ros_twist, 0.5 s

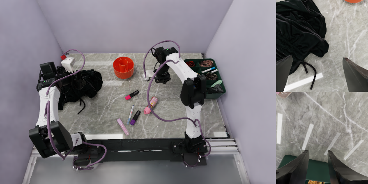R 390 -169 125, -7 14 -99, 93 38 -1, 34. L 332 335 217, 73 -33 -60, -32 -94 12, 86. Camera -175 11 956, 50 -2 -86, -1 -100 2

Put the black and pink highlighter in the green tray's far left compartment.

right_twist: {linear: {x: -0.020, y: 0.234, z: -0.044}, angular: {x: 0.25, y: 0.13, z: 0.30}}
right_gripper: {position: 0.035}
left_twist: {linear: {x: 0.000, y: 0.000, z: 0.000}, angular: {x: 0.00, y: 0.00, z: 0.00}}
left_gripper: {position: 0.086}
